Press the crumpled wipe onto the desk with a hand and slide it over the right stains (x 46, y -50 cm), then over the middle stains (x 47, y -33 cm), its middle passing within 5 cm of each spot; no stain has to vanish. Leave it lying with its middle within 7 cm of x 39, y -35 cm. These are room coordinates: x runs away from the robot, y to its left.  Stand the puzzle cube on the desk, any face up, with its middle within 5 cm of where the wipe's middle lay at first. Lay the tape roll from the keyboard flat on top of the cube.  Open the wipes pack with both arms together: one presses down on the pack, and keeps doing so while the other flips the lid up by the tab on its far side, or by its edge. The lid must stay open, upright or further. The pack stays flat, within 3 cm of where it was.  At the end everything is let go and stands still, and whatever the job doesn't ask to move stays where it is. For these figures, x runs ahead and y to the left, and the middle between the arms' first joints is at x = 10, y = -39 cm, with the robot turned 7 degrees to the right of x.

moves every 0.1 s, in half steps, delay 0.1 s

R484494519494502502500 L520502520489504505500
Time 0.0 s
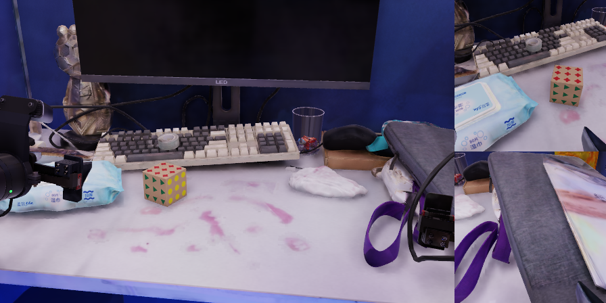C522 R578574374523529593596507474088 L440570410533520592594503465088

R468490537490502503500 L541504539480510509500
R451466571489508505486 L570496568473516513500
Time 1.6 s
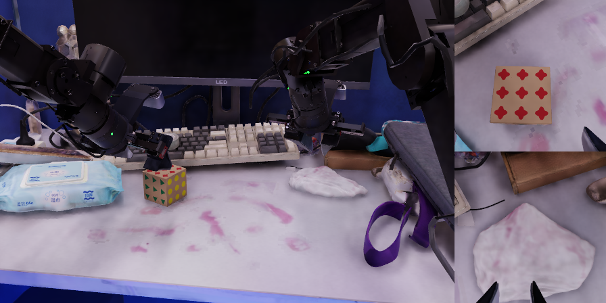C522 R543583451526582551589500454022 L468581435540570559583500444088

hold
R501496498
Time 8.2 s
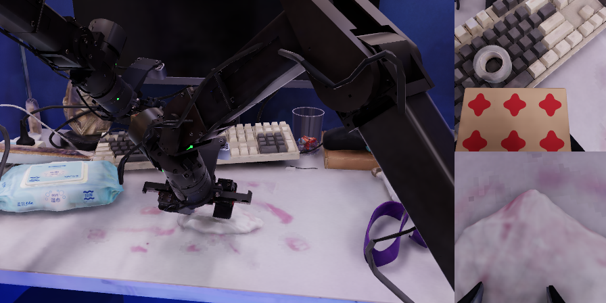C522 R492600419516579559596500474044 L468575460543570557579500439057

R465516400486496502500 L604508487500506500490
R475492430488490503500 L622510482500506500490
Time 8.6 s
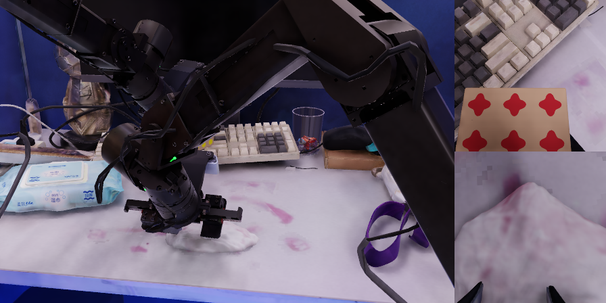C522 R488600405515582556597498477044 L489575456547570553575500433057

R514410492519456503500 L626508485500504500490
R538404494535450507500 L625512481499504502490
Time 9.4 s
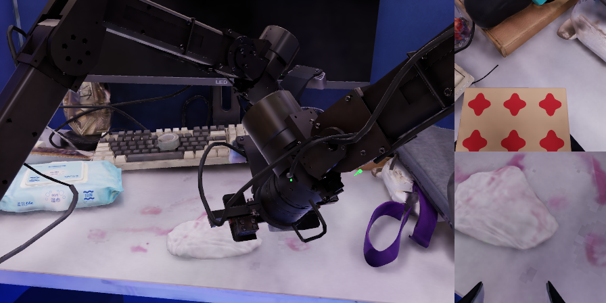C522 R512585385471573562592504538044 L539578450556569546564499423057

R530444503528476505500 L528570521499502504490
R514458515523490502500 L517562518
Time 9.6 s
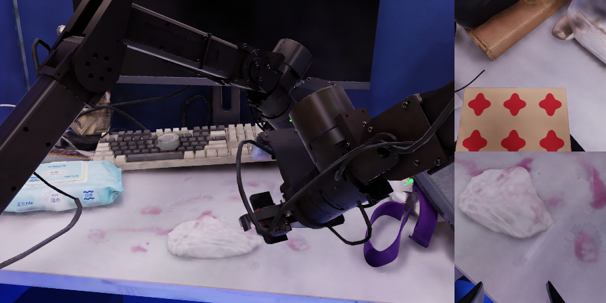C522 R516582382462569561587504549044 L544584451555570545563499423057

R504464522519500501500 L510548514
R500466525517504502500 L506536509
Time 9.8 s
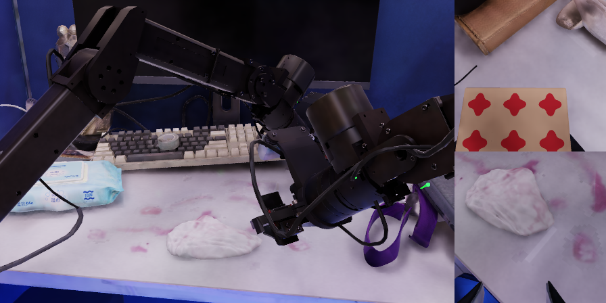C522 R517582381459568561585503553044 L545591452554572544563500422057

R501466527518506504500 L506532507
R501466527518506504500 L503528503
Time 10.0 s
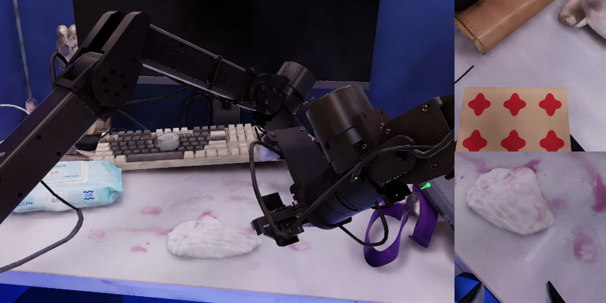C522 R517582381459568561584503554044 L545593453555571544563500422057

R501464529517506502500 L499520502
R502472522513506501500 L499510502502500499525
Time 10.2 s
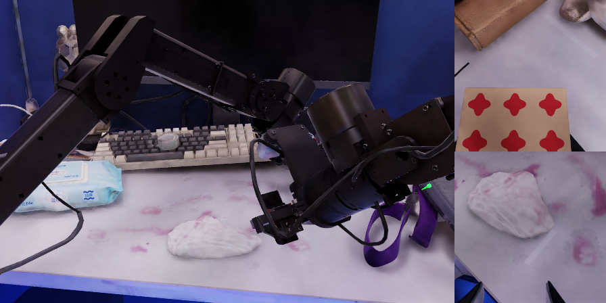C522 R517580382458566562584502554044 L545595453555571544563500422057

R502482514509504502500 L499506502502500499525
R502490508 L498506501500498500516
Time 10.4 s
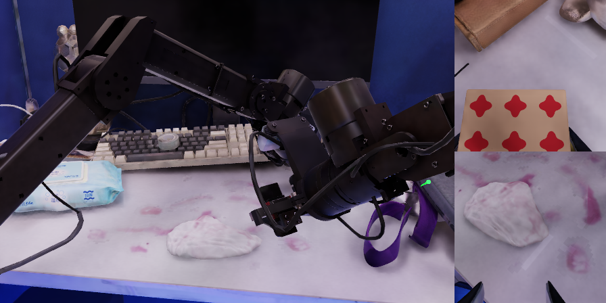C522 R517578384459564565585501553044 L546595453556570545563500422071

R501496504 L498506499
L490484492
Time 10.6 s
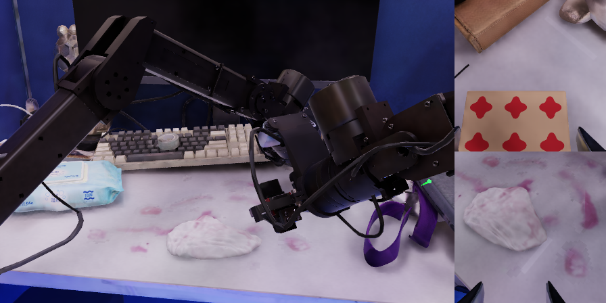C522 R517577384459563566585501552044 L546595453556570545563500422080

L482460486
L470424481
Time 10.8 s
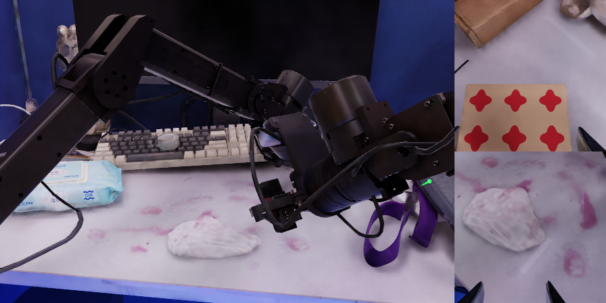C522 R517577385459563566585500552044 L544595452555571544563500422080

L463406479
L433422491502492499500
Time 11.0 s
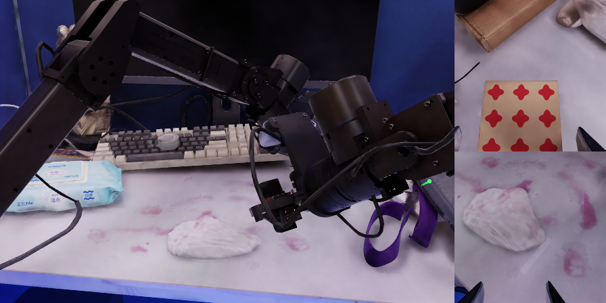C522 R517577385459563566585500552044 L542586450556570545563500422080

L406444506502484501500
L384476531504476499500
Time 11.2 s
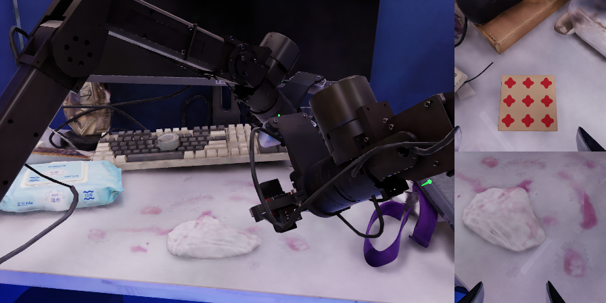C522 R517577385459563566585500552044 L536579449555569546564500423080

L374490548507470496500
L371498551509470496500
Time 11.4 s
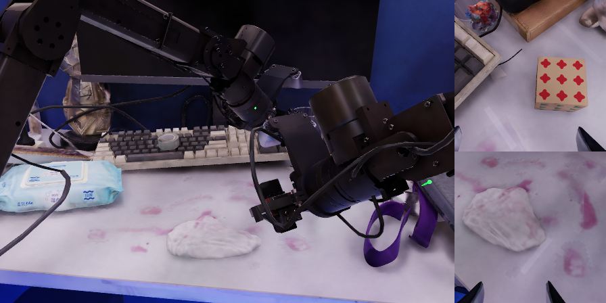C522 R517577385459563566585500552044 L524577452552569551570500428080

L373496550509472496500
L377492551509472494500
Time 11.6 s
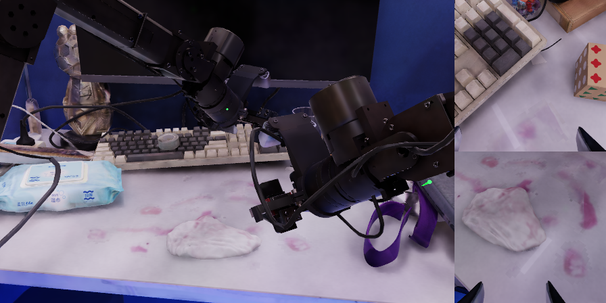C522 R517577385459563566585500552044 L511577457547567557576501436080

L377494551509472494500
L376496547509472494500
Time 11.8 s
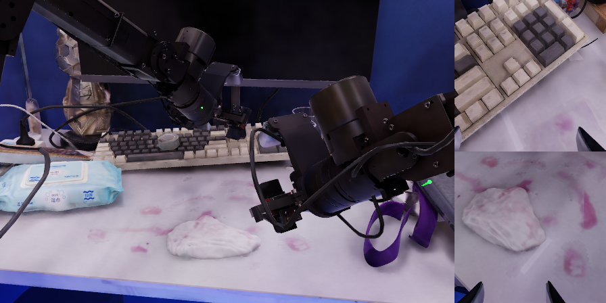C522 R517577385459563566585500552044 L498577462543565563582501443080

L376498547509474494500
L390496544507476494496
